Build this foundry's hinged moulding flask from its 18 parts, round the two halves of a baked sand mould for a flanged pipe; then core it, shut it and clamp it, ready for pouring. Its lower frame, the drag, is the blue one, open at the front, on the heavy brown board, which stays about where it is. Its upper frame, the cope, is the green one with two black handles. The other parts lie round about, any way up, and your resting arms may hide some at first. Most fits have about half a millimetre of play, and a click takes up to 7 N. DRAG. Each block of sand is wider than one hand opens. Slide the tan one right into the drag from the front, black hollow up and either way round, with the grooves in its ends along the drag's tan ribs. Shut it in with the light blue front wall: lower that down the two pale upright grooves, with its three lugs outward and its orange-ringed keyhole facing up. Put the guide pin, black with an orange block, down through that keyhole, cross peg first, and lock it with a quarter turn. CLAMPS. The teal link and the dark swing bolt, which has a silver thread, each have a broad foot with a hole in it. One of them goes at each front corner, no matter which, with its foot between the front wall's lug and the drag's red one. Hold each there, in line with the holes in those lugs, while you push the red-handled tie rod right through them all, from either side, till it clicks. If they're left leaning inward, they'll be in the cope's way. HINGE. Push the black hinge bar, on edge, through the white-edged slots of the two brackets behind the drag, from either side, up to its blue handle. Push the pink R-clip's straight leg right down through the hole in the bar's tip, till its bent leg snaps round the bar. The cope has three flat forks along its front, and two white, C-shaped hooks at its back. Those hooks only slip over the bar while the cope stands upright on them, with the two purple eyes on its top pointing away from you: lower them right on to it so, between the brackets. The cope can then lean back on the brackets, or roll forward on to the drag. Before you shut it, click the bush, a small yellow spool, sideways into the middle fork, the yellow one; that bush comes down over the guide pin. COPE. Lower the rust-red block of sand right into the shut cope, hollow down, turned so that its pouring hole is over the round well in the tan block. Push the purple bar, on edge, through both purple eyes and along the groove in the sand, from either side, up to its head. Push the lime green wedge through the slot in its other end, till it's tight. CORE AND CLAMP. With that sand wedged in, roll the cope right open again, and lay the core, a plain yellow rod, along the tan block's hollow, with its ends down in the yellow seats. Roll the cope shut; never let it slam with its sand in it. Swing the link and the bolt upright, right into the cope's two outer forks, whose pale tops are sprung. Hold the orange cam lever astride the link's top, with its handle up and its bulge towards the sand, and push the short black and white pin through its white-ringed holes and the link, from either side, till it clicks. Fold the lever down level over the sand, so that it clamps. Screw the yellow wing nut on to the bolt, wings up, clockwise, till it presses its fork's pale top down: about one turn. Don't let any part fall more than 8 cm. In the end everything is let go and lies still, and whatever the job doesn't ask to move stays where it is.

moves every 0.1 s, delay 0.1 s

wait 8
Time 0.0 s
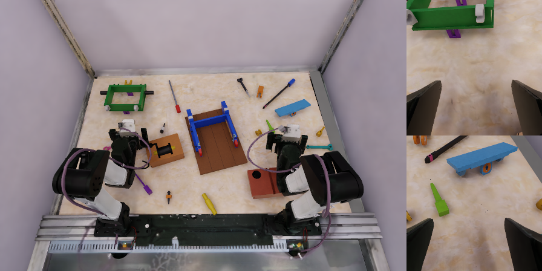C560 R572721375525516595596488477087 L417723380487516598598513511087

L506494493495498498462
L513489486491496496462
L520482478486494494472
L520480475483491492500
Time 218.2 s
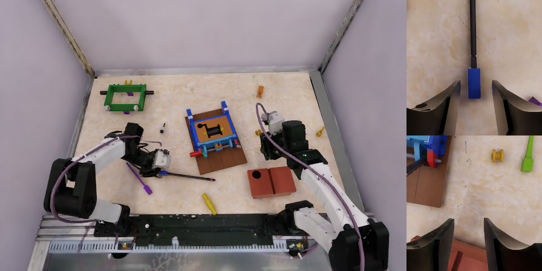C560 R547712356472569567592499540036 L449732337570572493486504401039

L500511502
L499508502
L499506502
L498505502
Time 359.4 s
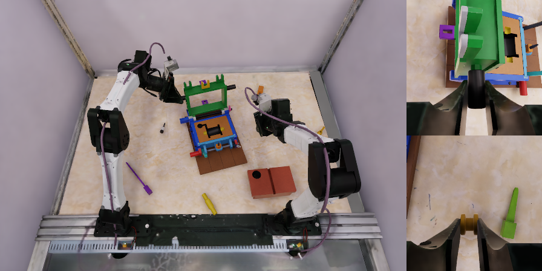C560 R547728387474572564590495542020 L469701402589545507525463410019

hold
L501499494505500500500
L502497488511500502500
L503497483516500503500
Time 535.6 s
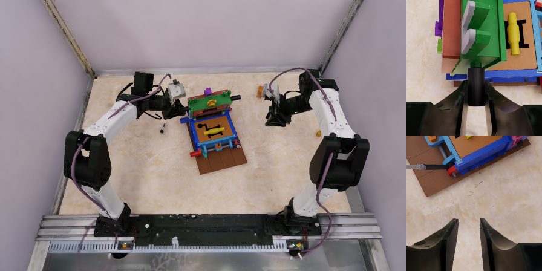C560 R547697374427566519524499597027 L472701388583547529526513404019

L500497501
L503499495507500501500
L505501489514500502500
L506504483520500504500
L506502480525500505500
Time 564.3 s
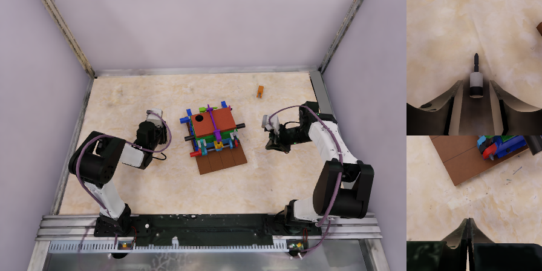C560 R547712354428566519524498597000 L445736390511540591599502487033

hold
L500500500500500501467
L499501500500500501467
L499501499499500501478
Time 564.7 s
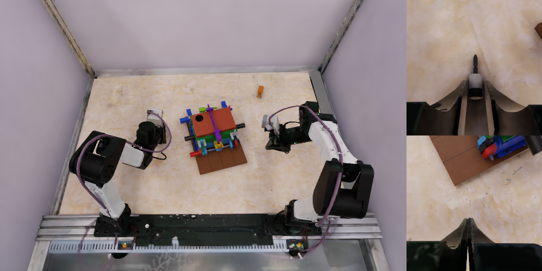C560 R547712354428566519524498597000 L445736390512539591599503486018

L499501499499500500486
L499501499499500500486
L499501499499500500486
L500495499
L500489499
L500478499
L500467498
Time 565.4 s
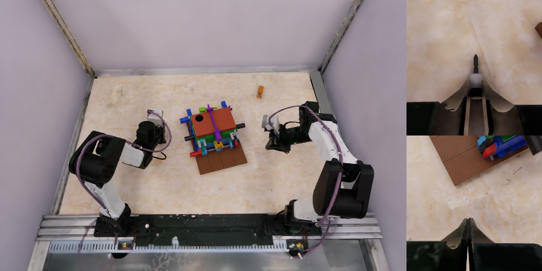C560 R547712354428566519524498597000 L445735390512540591599503485014

L500470499
L500480499
L499497497
L499505495496500501490
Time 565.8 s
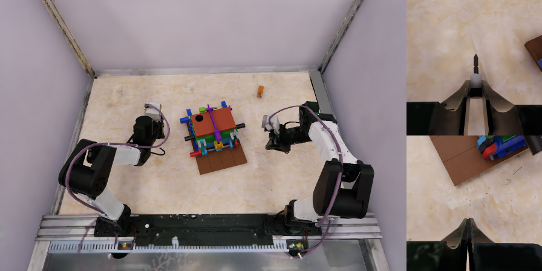C560 R547712354428566519524498597000 L445727391513538592599503485014

L499503496
L500501497
L500499498
L500497499
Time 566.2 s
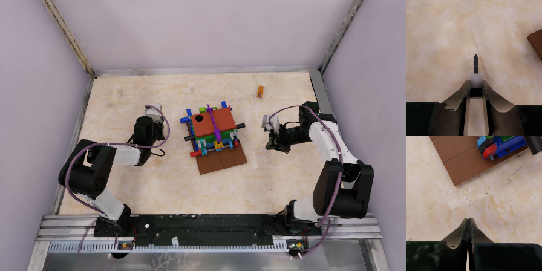C560 R547712354428566519524498597000 L445728390512541590599503485014

L500496500
L501495501
L501496501
L501497501
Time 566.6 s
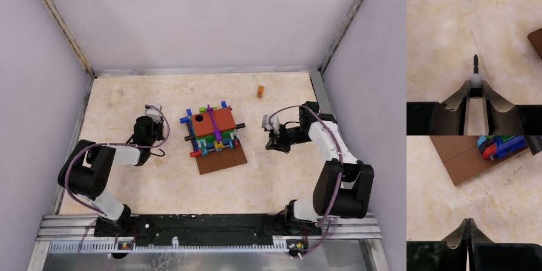C560 R547712354428566519524498597000 L445728389512541590599503485014

hold
hold
R501499514501508500540
R503498529501515500540
R504498543502522500539
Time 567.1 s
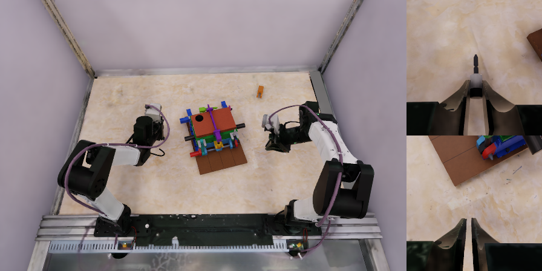C560 R547712355428566521527499596022 L445728389512541590599503485015

R506499551503526500509
R507500556503528500505
R508501557503529499500
R509503558503530499500
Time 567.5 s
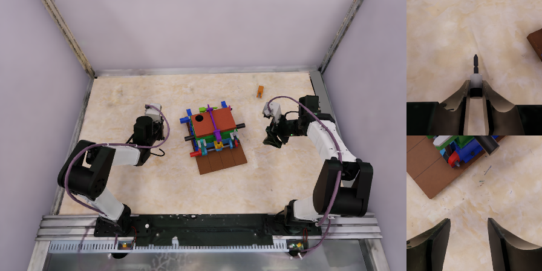C560 R548712367434565536548500588046 L445727389512541590599503485015

R509503559504530499500
R510502560505530499500
R511500562506531499500
R511498563507531498500
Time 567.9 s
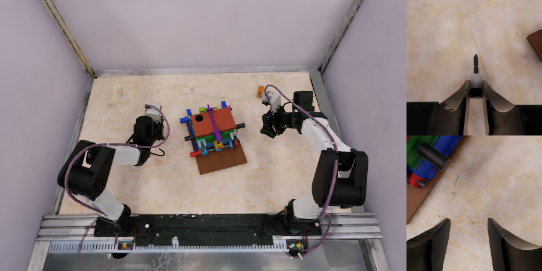C560 R549715381445567550569502573046 L445727390512541591599503485015

R511495565508532498500
R512494566509532498500
R513495565509533498500
R514496564510533498500
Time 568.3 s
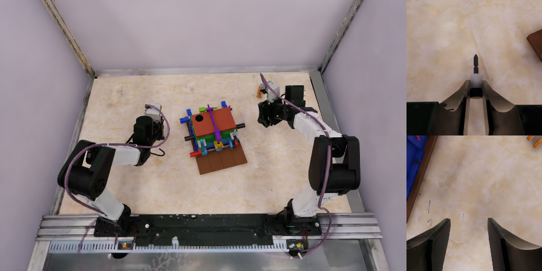C560 R550718396460568562585502552046 L445727390512541591599503485015

R514496563510533498500
R514496563510533498500
R514495563510533498500
R515495562510533498500
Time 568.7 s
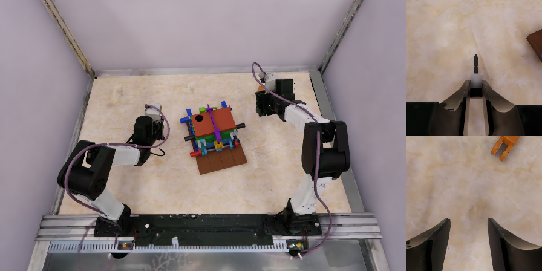C560 R552722411479568570596500528046 L445727390512541591599503485015

R514497560510533498500
R515498555510531498500
R514497549509529498500
R513496540509525498500
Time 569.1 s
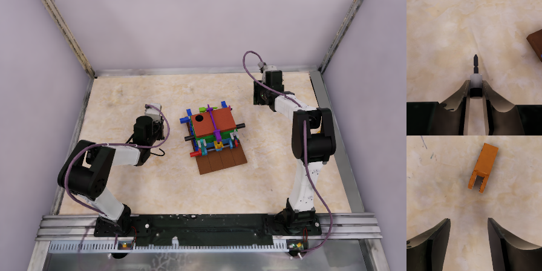C560 R553726428501567575600499500046 L445727390512541591599503485015

R511492529508519498500
R510493522507516498500
R509494519505514498500
R508496519505514497500
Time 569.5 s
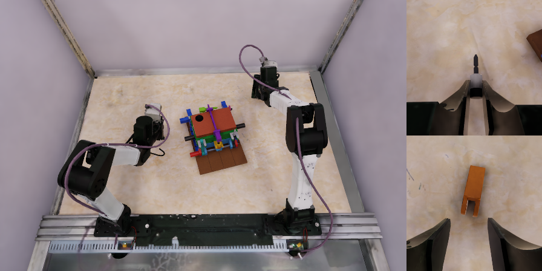C560 R555727435510564576599500487046 L445727390512541591599503485015

R507498516504512497500
R506499513503511497500
R506498512503510497500
R507496513504510497500
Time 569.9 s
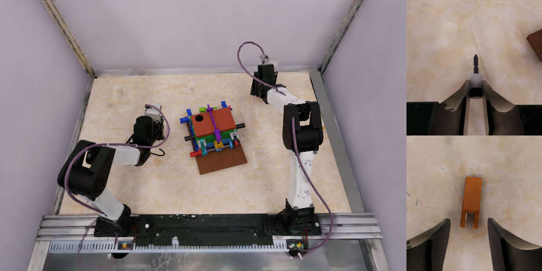C560 R556728439516564575598500479046 L445727390512541591599503485015

R506496512504510497500
R505496510504509497500
R505495507503507497500
R504494505503505496500
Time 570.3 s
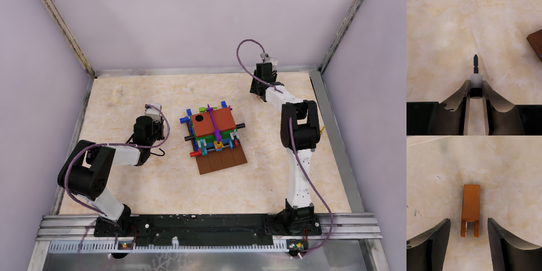C560 R556729441519564575597501474046 L445727390512541591599503485015

R504493504503505496500
R504493505504504496500
R504493505504504496500
R503494505504503497500
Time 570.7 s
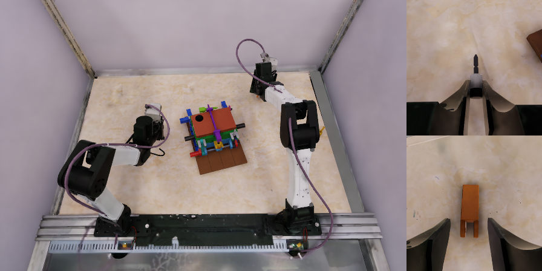C560 R557729441521564574596500473046 L445727390512541591599503485015

R503495505504503498500
R502495505503502499500
R501495504503501500500
R500496503
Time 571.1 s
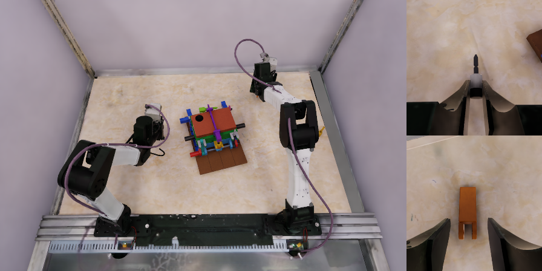C560 R558728442525562575595498470046 L445727390512541591599503485015

R500498502
hold
hold
hold
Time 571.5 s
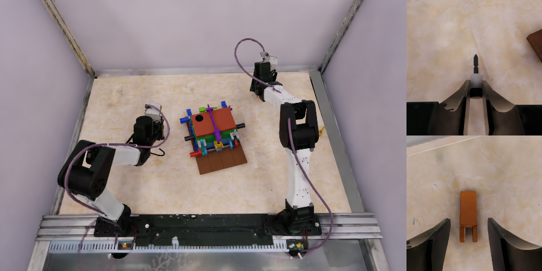C560 R557727443525560576595498470046 L445727390512541591599503485015

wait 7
R501509504
R503514508
R503519511
R503517512
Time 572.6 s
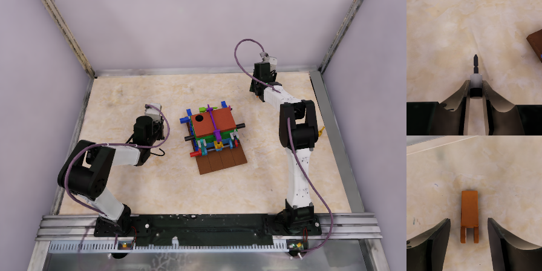C560 R557729443524561575595499470046 L445727390512541591599503485015

R504512513
R505504514
R506500515504500500500
R506499513503500500500
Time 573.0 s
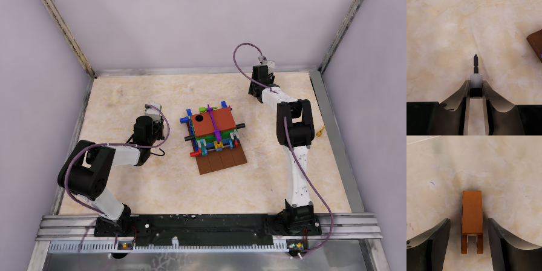C560 R557735446524562575596498471046 L445727390512541591599503485015

R506501511
R506503511
R506504510
R506503509
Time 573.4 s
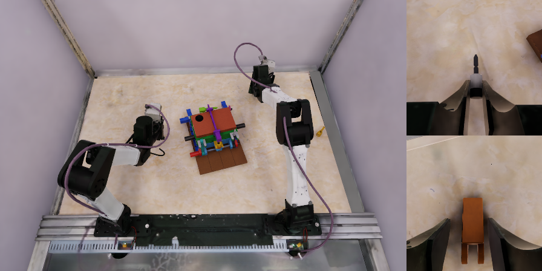C560 R557736447524562575596499471046 L445727390512541591599503485015

R505501507
R505501505
R505501504
R505501504
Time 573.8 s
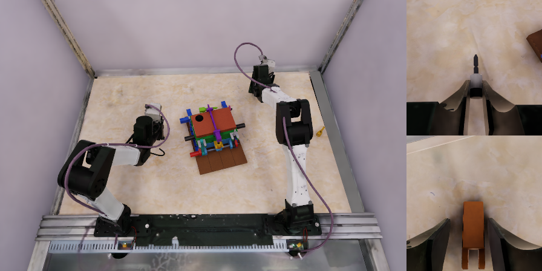C560 R557736448523561575596500471046 L445727390512540591599503485015

R505501504
R505501503
R504501502
R502502500
hold
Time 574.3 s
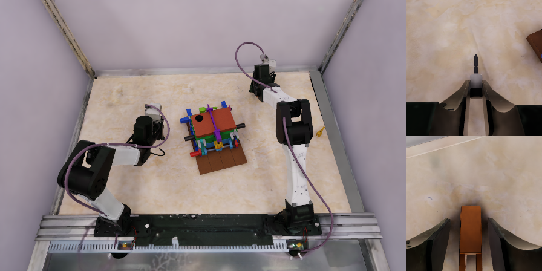C560 R558736449524561576595500470046 L445727390512540591599503485015

hold
hold
hold
R499501499500499500460
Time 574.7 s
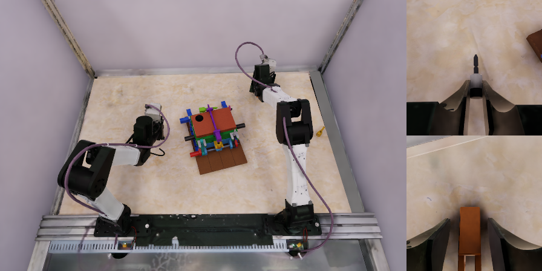C560 R559736449524561576596499470046 L445727390512540591599503485015

R500501499500500500460
R499501499500500500466
R500501499500500500478
R500501499500500500478
